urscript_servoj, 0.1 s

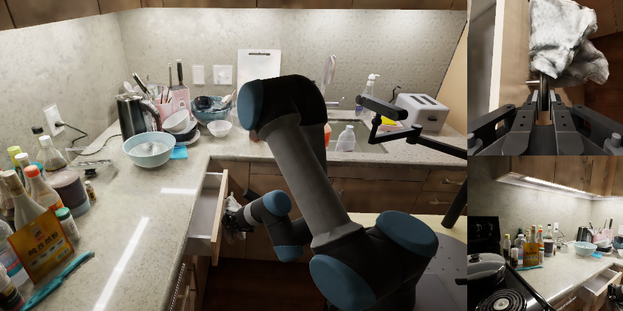R joints -211 -35 144 -238 -75 44, 484 -62 75, 65 -9 -75, -72 -37 -58, 12. Camera 102 535 808, 44 -73 -52, -85 -52 0
servoj([-3.6881, -0.6051, 2.5155, -4.1551, -1.3055, 0.7686])
rq_move(220)

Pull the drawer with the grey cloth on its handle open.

servoj([-3.6907, -0.6068, 2.5158, -4.1438, -1.3063, 0.7646])
rq_move(178)
